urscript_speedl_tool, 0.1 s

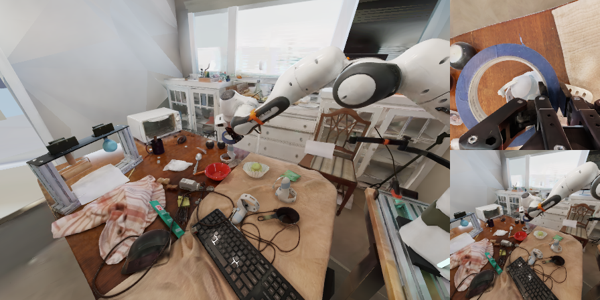R 63 434 869, 15 87 47, 68 25 -69, 17. Camera 599, 0 50 86, 100 0 0

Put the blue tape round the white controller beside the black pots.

speedl(in_tool([-0.037, 0.026, 0.085, 0.00, 0.00, 0.00]), a=5)
rq_move(255)
